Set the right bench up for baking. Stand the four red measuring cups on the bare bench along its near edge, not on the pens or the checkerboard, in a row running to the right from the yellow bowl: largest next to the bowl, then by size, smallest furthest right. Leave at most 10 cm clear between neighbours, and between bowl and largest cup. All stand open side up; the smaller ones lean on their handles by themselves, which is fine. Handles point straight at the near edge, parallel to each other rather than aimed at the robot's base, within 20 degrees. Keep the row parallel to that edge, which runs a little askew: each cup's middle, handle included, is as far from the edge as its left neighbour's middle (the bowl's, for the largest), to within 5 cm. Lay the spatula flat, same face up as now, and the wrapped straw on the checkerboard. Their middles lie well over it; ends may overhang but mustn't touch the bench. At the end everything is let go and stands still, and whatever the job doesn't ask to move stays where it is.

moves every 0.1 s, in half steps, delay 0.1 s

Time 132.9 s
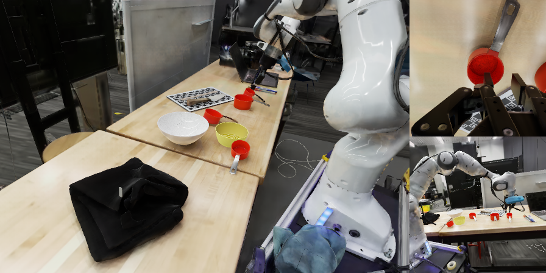C532 R570603541470595508484504401030e585496425

hold
hold
R501504502
R501504502
R501504504
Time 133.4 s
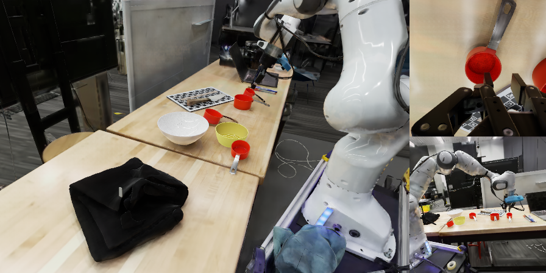C532 R570603540470595508483503401030e585495424

R501502504
R501502504
R499502504
R499502504
R499502504
R499502504
R499502504
R499502504
R499502504
R499502504
R485498477501498496512
R474494451500494494512
R469492442500494492510
R465484423499494490500
R466478410499494490500
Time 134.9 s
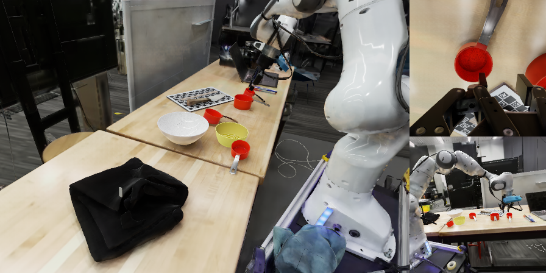C532 R565604535473596506487502401042e583492422

R468474405501494489500
R466474397501494489500
R465474393501494489500
R468474395501494489500
R467474393501494489500
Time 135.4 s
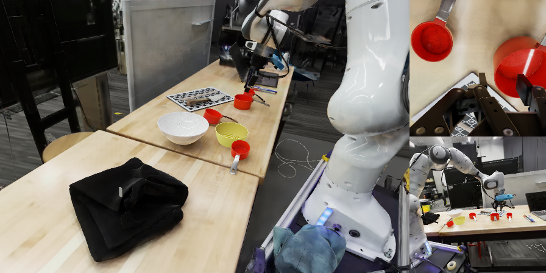C532 R557602521479598503493502400042e580484413

R467474393501494489500
R468476397501494489500
R466476397502492491500
R466476397502492491500
R469478401502494491500
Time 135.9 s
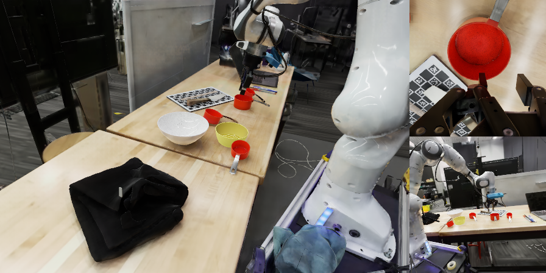C532 R549599505487599500500500400042e579477402

R469478399504494491500
R467478399504492491500
R467478401504492491500
R465482400504492491500
R466488404504494493500
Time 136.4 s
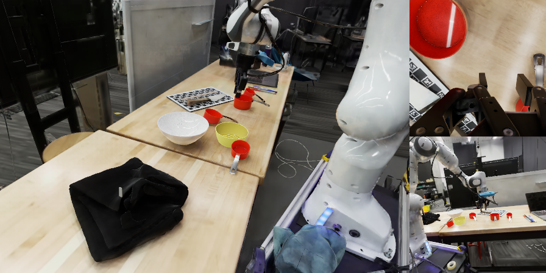C532 R542597489495600499506499400042e580472393

R468492409504494493500
R475494428505496496500
R481504443
R487512456504498501500
R491518463
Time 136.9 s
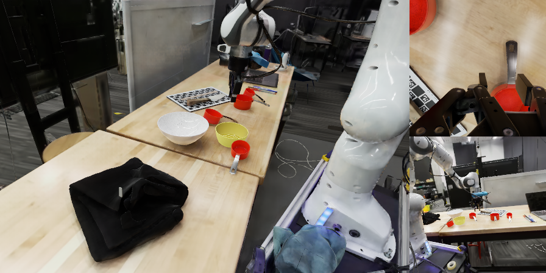C532 R536598477499600499509499400042e582469388

R493518469
R492516473504498501500
R491512477
R492510479
R491510482
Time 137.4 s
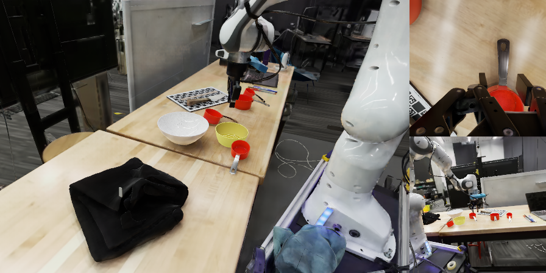C532 R535601474500600499510499401042e581469387

R493512481504500499500
R493510483
R494506487
R494504493
R496502495
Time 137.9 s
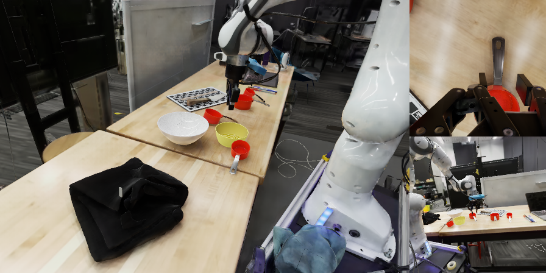C532 R535603472501600499510499401042e581469387

R497502497
R497502497
R497502497
R499500496
hold
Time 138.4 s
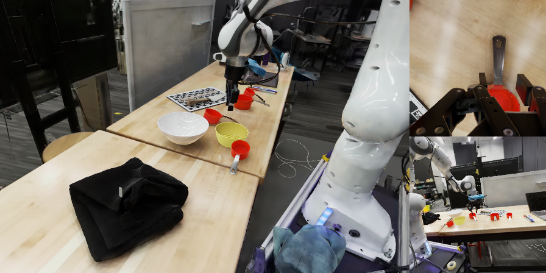C532 R534603471500600501510501401042e581469387

R502496499
R504494499
R504494499
R504494499
R502496499
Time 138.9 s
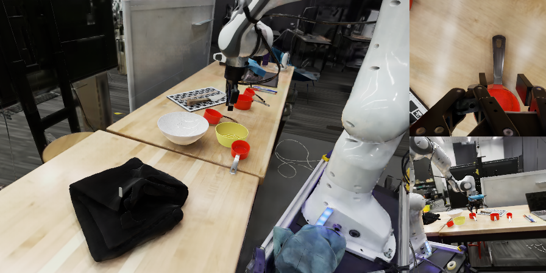C532 R534603471500600501510501401042e581469387

hold
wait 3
R499514498
R501526496
R499536496
R498546501498500501500
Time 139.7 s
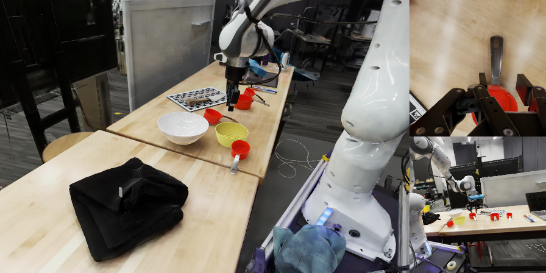C532 R535604470500600501510501401042e581469387

R495550506
R494554508
R492550509
R490548509
R490544509
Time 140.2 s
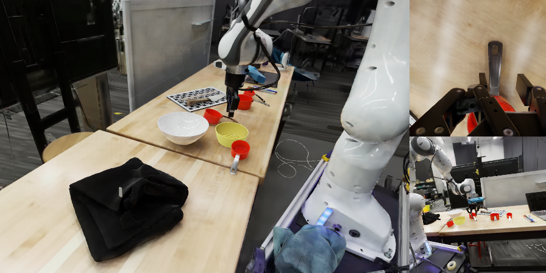C532 R535611469502600500510500400042e579471389

R490542509
R490532509
R492524509
R492518509499498502460
R490514509499498504460
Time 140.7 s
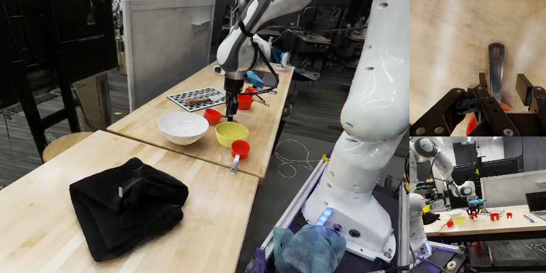C532 R535614469502600500509500400039e577472391

R491512511499498504461
R491512511499498504471
R493512510499498502481
R494512508498498501484
R496512507500500500484
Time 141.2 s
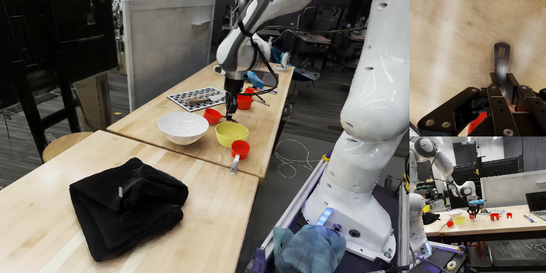C532 R535614470500600500510500401016e576472391

R496512507500500500484
R497512505
R497512505
R497512505
R497512505
R505474509
R510438514
R510440512
R512444505
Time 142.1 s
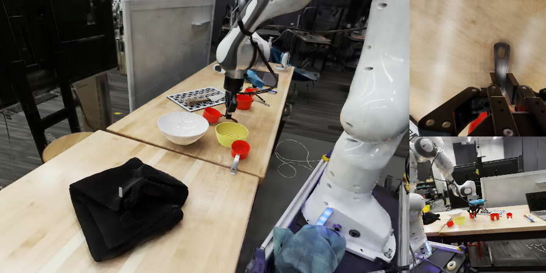C532 R534612472499600501509501400016e577472391

R516458497
R517470493
R516478491496498495490
R516480491496498495490
R513480494
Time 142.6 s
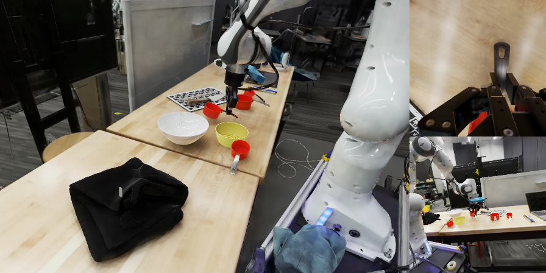C532 R535609472499600500510500400016e579471390

R508484498
R501490498
R499496498
R497502497
R497506497
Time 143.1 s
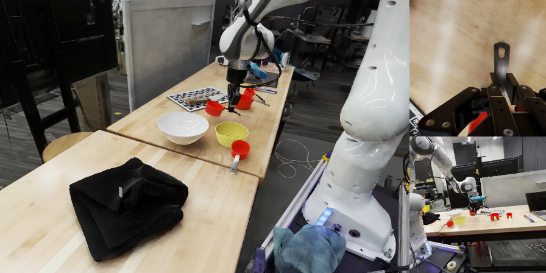C532 R536606472500600499511499401016e580470388

R498506499
R499506498
R500506500
R502506499
R502506499
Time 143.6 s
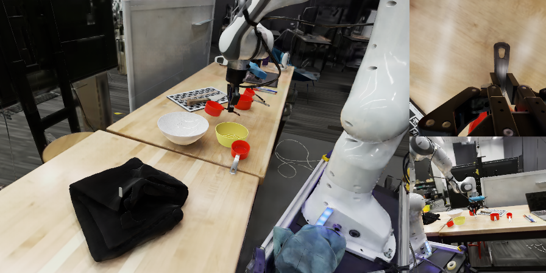C532 R536606471500600499510499401016e580470388

R500506500
R501504502
hold
hold
hold
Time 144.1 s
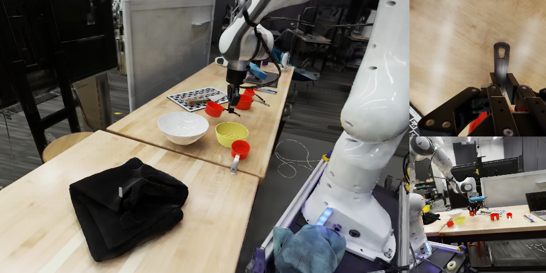C532 R536607471500600499510499400016e580470389

R499500502
R499500502
R499500502
R522492519502512499490
R547486534502524499490
R552484537502526499490
R563488544502530501490
R568492547502534501490
R563494544501532502490
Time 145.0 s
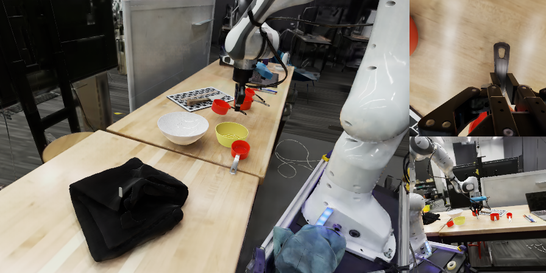C532 R546606477501600500494500400016e581470390

R563504546501534502490
R559512547501534502490
R548516542501532502490
R536524539501528504490
R524528533501524504490
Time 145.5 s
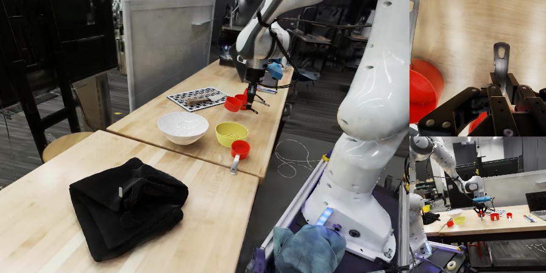C532 R558607483502600501475501403016e583471392

R517528529499522504490
R509522523499516504490
R502522520499512504490
R499520517501510504490
R496520514501508504490
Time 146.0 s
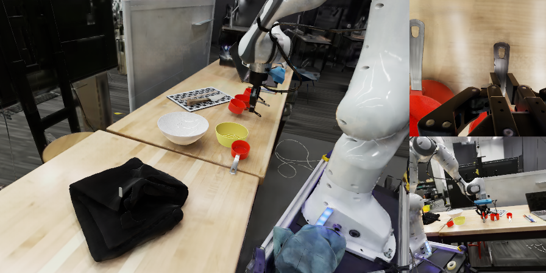C532 R562611486502600501468501405016e581473395

R495522512499508504490
R493522510499506504490
R493522512500504506490
R493516512500504506490
R491512511500502506490
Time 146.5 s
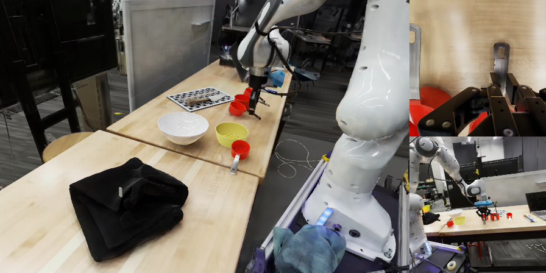C532 R562614486503600501465502406016e580474397

R490508509
R490508509
R490508509
R490508509499500504526
R494508508499500504526
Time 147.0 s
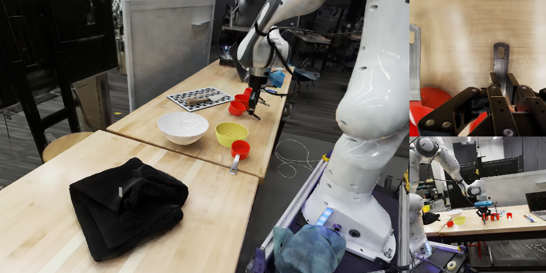C532 R561615487501600501464501407016e579474398

R495508506501498502526
R497506503501498502517
R497500503501498502508
R498496501
R500494500
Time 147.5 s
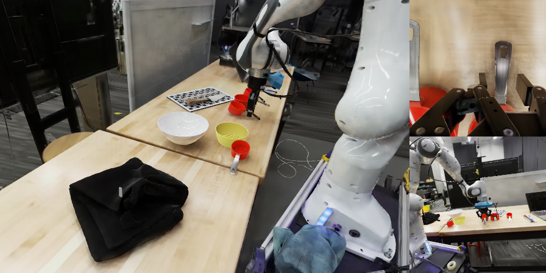C532 R561616488501600501465501406042e579475399

R499496498
R499496498
R499496496
R499496496
R499496496
R501496496
R501496496
R501496496
R501496496
R501498496
R501498496
R501500496
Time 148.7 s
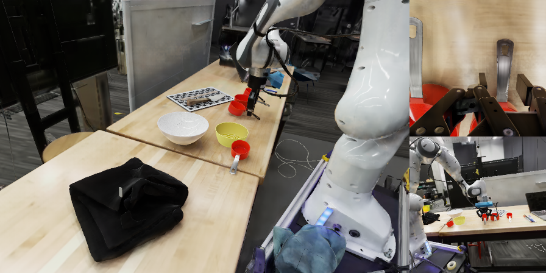C532 R561616488500600501465501406042e579475399

R503500495
R503502495
R503500495
R501500496
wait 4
R500468500
R500434500
R511412524
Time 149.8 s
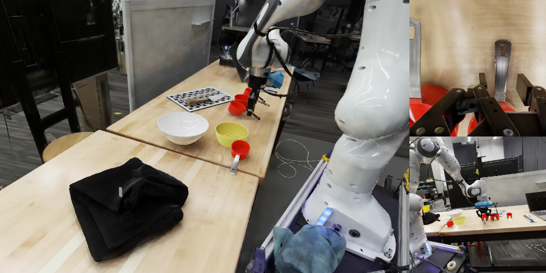C532 R560612487499600501465500406042e581474397

R526398549
R540414574499504496500
R545438583498504494500
R542464580498502492500
R531486566498500492500
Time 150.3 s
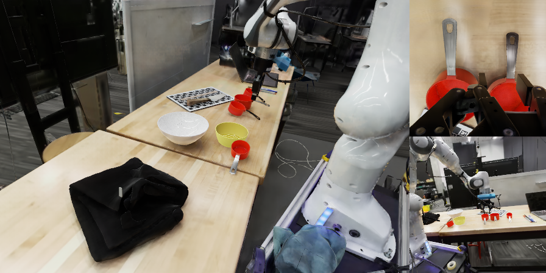C532 R565597497497600501462500407042e585472395

R525508559497498490500
R520522555497498490500
R519528553496498493500
R516528549496498493500
R513526546496498495500
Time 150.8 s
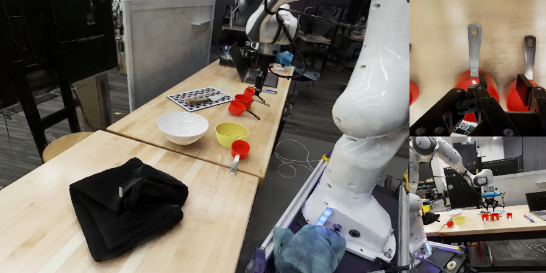C532 R569597502499600501463500407042e584473398

R510522541
R507520540
R507520538
R504518534
R502516529
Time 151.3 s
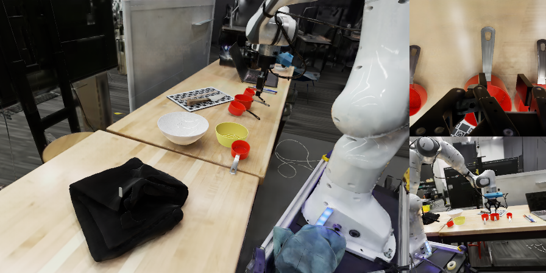C532 R571599506499600501463500407042e583476402

R499514525
R498512521
R497512520
R499512517
R499510513
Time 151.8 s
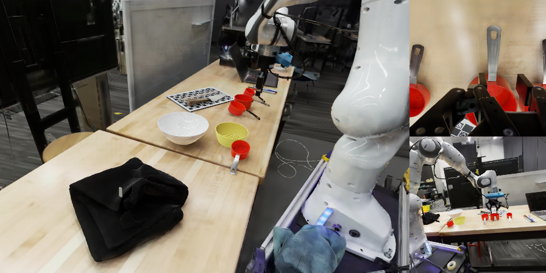C532 R570600508500600500463500407042e582477404

R500506508
hold
hold
R501494498
R501496496
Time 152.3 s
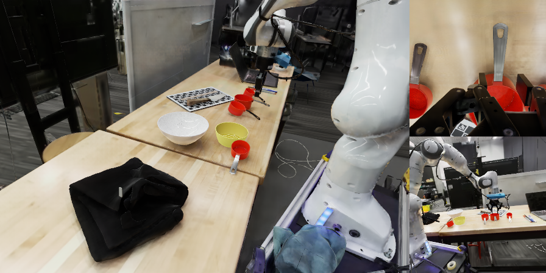C532 R570601510501600499463500407042e581479405

R501496496
R500496494
R500496494
R500496494
R500496494
R500496494
R500498494
R500498494
R500500494
R501502496
hold
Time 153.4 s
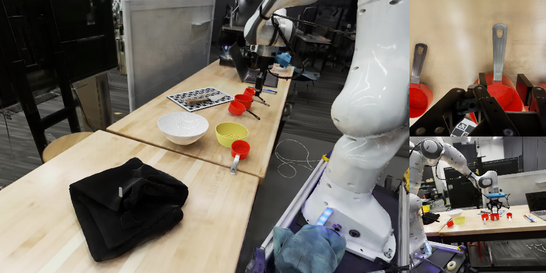C532 R570601509500600499463500407042e581478405

hold
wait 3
R501512502
R505524503
R505534503502498499500
R506544507
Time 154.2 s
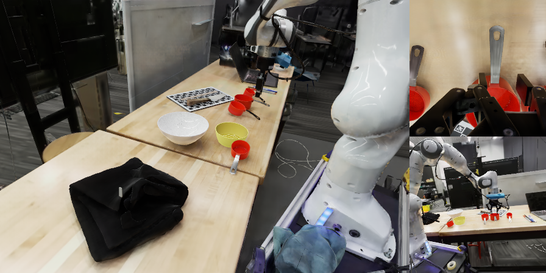C532 R571602508500600498464499407042e581478405

R505546511
R503546516
R501546516
R501544518
R499536517
